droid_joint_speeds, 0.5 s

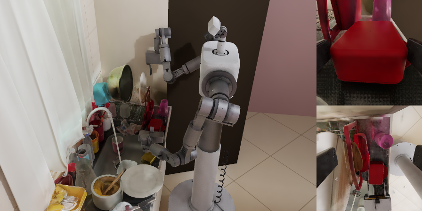R joints 151 -104 -55 -109 -70 140 19, 401 -430 342, -1 0 -100, -100 2 1, 94. L joints -102 -99 140 -56 -95 37 103, 391 -140 53, 4 -97 -26, -100 -4 -2, 88. Camera 116 1552 1426, 12 -82 -56, -99 -14 0

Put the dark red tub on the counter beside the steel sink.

[0.00, 0.00, 0.00, 0.00, 0.00, 0.00, 0.00, 0.00, 0.01, -0.03, -0.06, 0.07, -0.03, 0.03, 0.09, 0.13]
